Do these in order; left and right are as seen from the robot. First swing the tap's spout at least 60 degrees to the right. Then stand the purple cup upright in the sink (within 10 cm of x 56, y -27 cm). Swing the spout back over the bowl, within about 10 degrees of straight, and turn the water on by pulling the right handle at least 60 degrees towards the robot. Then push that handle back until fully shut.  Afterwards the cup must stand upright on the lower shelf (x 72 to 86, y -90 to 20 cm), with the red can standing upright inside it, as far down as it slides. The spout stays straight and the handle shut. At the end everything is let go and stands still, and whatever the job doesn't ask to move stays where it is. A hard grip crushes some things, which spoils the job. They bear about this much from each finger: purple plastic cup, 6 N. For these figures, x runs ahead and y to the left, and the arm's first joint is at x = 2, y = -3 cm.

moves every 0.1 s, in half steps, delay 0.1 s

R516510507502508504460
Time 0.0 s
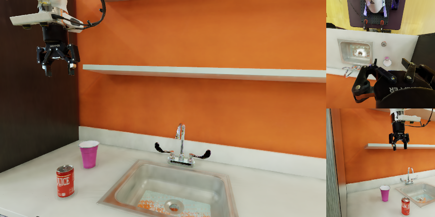C509 R409500397509599495402509515088e413434281

R529520516501514506460
R561544532504530516460
R587564550507544521460
R606582560512556525460
R615590564513560527460
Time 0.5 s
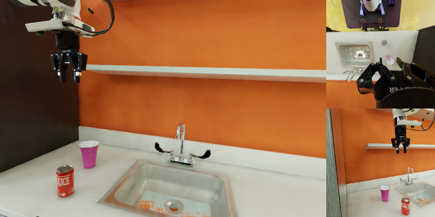C509 R418505401502600496404503529052e414434284

R614590565515562528460
R613588563517564527463
R611586564521564525473
R611586564522564522483
R613586563523564521492
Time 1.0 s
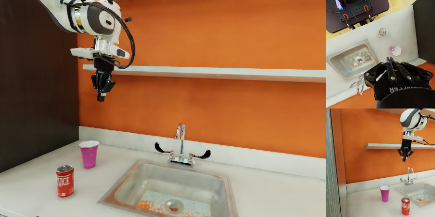C509 R441521413486599508422484561004e419433294

R614584565524564519500
R617584563526564518500
R618584565527564515500
R620586564526564513500
R622586563526564511500
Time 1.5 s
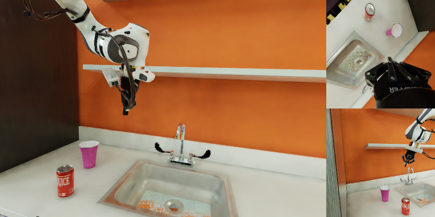C509 R461535425481594528450466580000e425434304

R624586564527564508500
R626586563528562505500
R629586564529560502500
R632586566530558500500
R634584570528556496500
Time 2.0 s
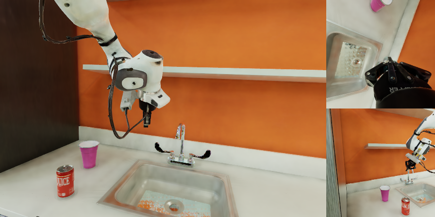C509 R485552437493585553492447584000e433439321

R634582572527556494500
R627564553520542496500
R624546534516528496500
R611518512511514494500
R598496496506504494500
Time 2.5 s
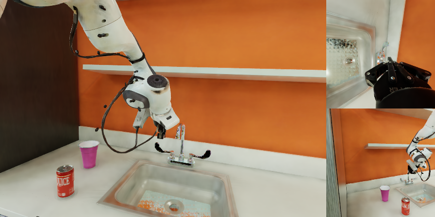C509 R506565445510577563514436575000e443448336

R580486488505490497500
R565484485504480498500
R569488480502464499500
R580490479502452499500
R593492487502442499500
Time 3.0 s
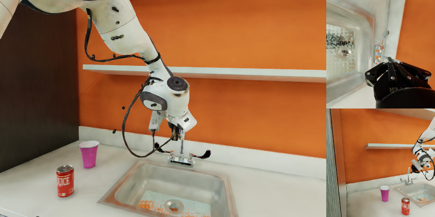C509 R520564443505575566506434575000e450451336

R605494495501438497500
R603498512501436497500
R597502526501438497500
R578506534501450497500
R565508535500462496500
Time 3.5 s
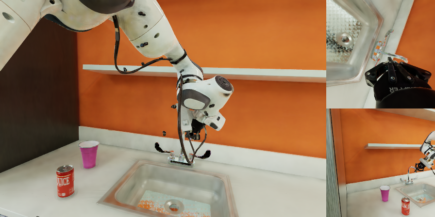C509 R534562441478575563479433571000e462459337

R545510528500476496500
R529510520500486496500
R519508510501492497500
R514506501501494497500
R512502498
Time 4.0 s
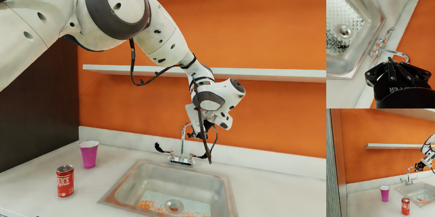C509 R539563445472574561470433568000e469468340

R511500496
R511500494
R511500494
R508502493
R506502494
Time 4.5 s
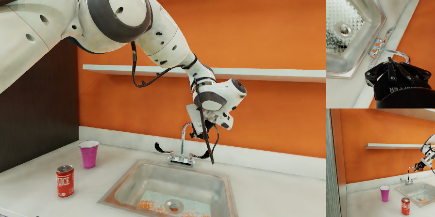C509 R540563446471574560468433567000e470469340

R504502495
hold
hold
R495500503
R496500505
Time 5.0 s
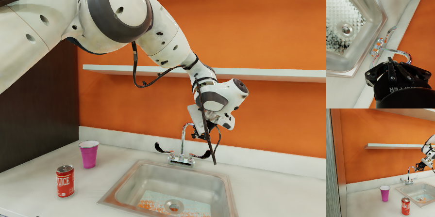C509 R541563445471575560468433567000e470469340

R496498505
R496498505
R496498505
R496498505
R496500505
R495500503
R496500502
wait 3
R489488483498502501540
R480474468498502501540
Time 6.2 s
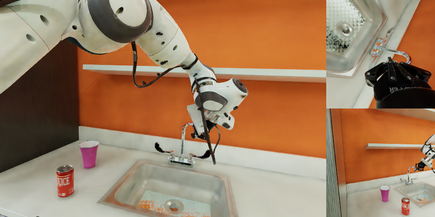C509 R541563445471575560467433567002e469468340

R445470455489510506540
R412466444481518511540
R371478448469528519540
R340492454460536527540
R319504458456540531540
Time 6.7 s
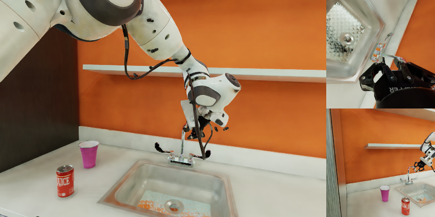C509 R533560442470576557474436572039e465462338

R315510458455542534539
R317512455457542538531
R322512454458542539521
R324512453460540543512
R325512455463538545500
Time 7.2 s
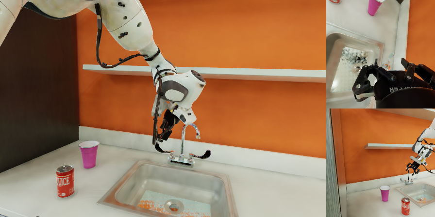C509 R496563441462582543508457590086e450451337

R322510459469536547500
R316506465473534551500
R313502468478534555500
R313500468482532558500
R314498470489530559500
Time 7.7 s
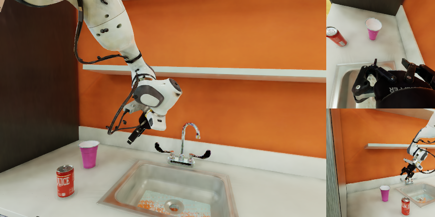C509 R463568438446576538535479591088e442447335

R317498471492528557500
R330496473496524555500
R341494476500522550500
R386502480501516536500
R427512483504510523500
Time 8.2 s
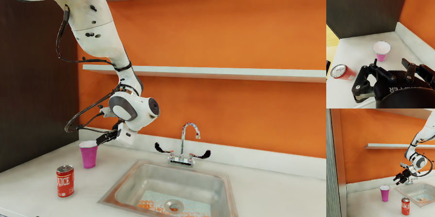C509 R431572436431557544552497585088e439446335

R464504488503506514500
R485498494503504510500
R494492497502504508500
R495488498504502507500
R495488498504502507500
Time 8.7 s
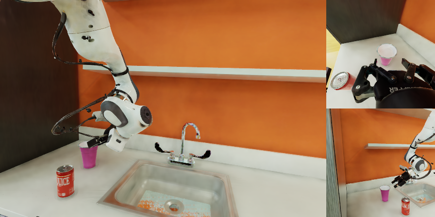C509 R425574434429553546554500584088e438447336

R495488498504502507500
R498490496503502505500
R501492497
R504494498
R504494498
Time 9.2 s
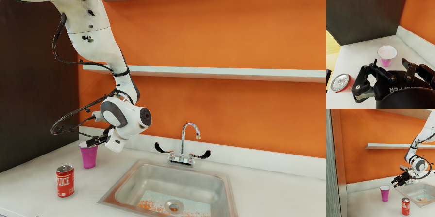C509 R424573434428551547555500583088e438447336

R502496499
R501496497
hold
hold
hold
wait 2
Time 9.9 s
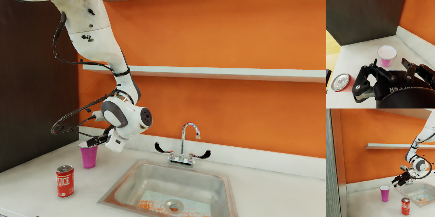C509 R424573434428550548555500583088e438446335

hold
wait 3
R497516506
R494532510
R487558518
R481584529
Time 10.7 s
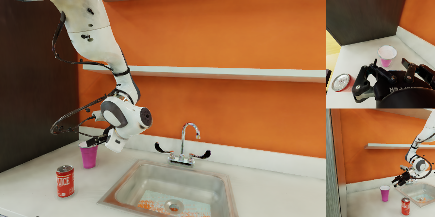C509 R424572434428550548555500583088e438446335

R473594538
R468596550
R464582554
R462568555
R465554552
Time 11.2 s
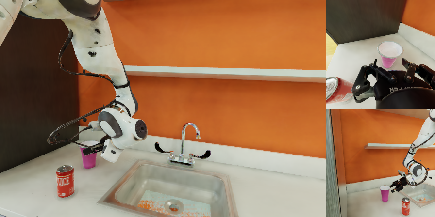C509 R418583436427549548555501583088e440453344

R467546548
R471542546
R473540542
R479536532
R486530519
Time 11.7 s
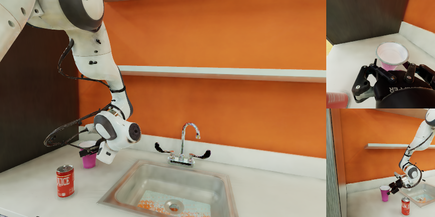C509 R412588441427549547555501584088e439457349

R493526516
R499524514
R499522514
R499522514
R499522514
R499522514
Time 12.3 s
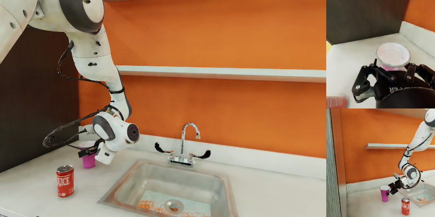C509 R410589442427549547555501584088e439458350

R498520513
R500514512
R502508508
R503502505
hold
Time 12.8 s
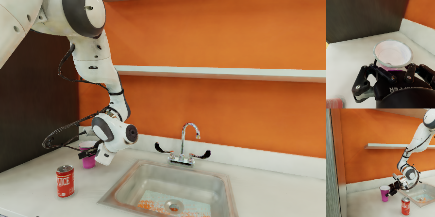C509 R409592444428551547555500583088e439459352

R502496499
R501496497
R501496497
R501496497
R501498497
R500498496
R498498496
R498498496
R498498496
R500498496
R500498496
R500498496
R500498496
R500498496
R500498496500500500493
R498496496500500500493
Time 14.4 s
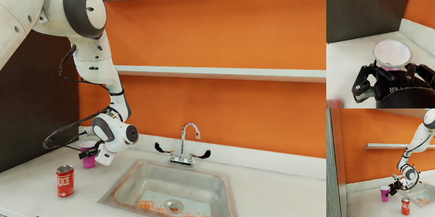C509 R410592444428550548555500583087e439460352

R498496496500500500495
R498496496
R499486498
R497476499
R497466499
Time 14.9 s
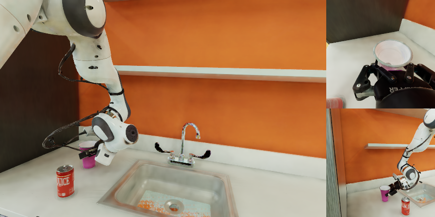C509 R410592444428550548555500583081e439459351

R497460499
R499448498
R498438496
R498436496
R496440493495498503500
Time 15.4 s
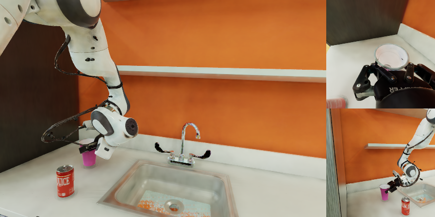C509 R410584445429550549556498583081e437455347

R495460491495498503500
R495478491493498504500
R493492492493498504500
R494498494493498504500
R495500496495498503500
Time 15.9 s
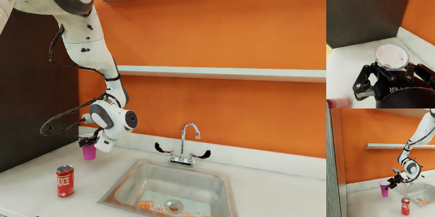C509 R410577444429550549556498583081e436451343

R495500496495498503500
R495498498
R496498500
R496496502
R499496503
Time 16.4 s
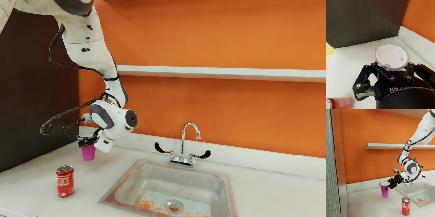C509 R410578443428551548555500583081e436451343

R500496504
R502498504
R502500504
R502500504
R502500504
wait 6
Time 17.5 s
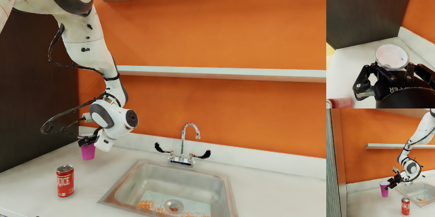C509 R409577444428550548555500583081e436451343

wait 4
R520502496
R538502490
R576502481
R606502473500502500500
R636500466501504502500
R651500460
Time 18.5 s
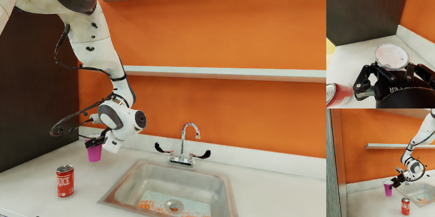C509 R418577441428551547555500584081e438451342

R658500459
R659502460499504503500
R656504464
R655506467
R655508467500502500500
